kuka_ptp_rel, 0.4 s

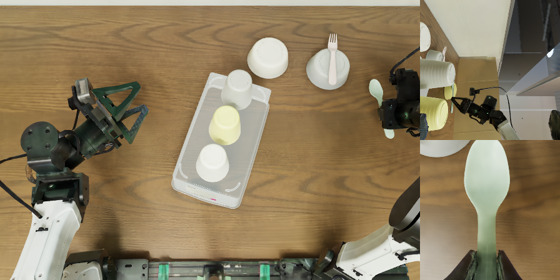R joints -30 105 73 -37 -17 -35, 380 -424 92, 43 7 -90, 11 -99 -2, 16. L joints 6 63 28 35 54 -91, 322 146 280, 67 -74 -1, 2 0 100, 92. Camera 35 16 889, 32 -1 -95, 0 -100 1

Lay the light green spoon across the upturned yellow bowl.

R: PTP_REL {A1 -1.84, A2 5.33, A3 7.31, A4 -0.50, A5 3.75, A6 8.07}
R: GRIP(11.0)
L: GRIP(93.0)
